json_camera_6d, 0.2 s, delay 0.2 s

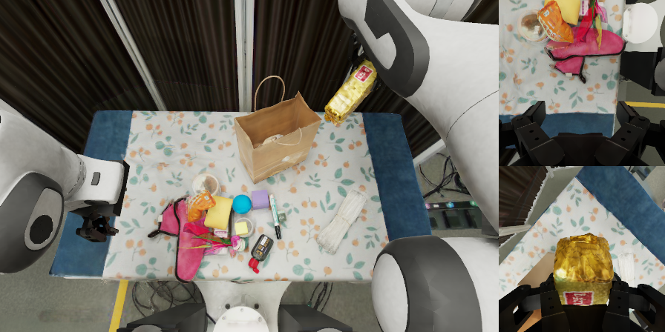R 276 -210 637, 3 44 90, 68 65 -34, 47. L -283 94 574, 3 40 92, 0 92 -40, 85. Camera 873, -1 -39 -92
{"right": {"position": [0.276, -0.210, 0.637], "rotation": [0.732, -0.623, 0.277, 0.681, 0.648, -0.341], "gripper": 0.047}, "left": {"position": [-0.283, 0.094, 0.574], "rotation": [1.000, -0.008, -0.028, -0.004, 0.918, -0.397], "gripper": 0.085}}

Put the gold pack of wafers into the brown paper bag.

{"right": {"position": [0.215, -0.215, 0.602], "rotation": [0.804, -0.593, -0.048, 0.538, 0.759, -0.367], "gripper": 0.047}, "left": {"position": [-0.283, 0.094, 0.574], "rotation": [1.000, -0.008, -0.028, -0.003, 0.918, -0.397], "gripper": 0.085}}
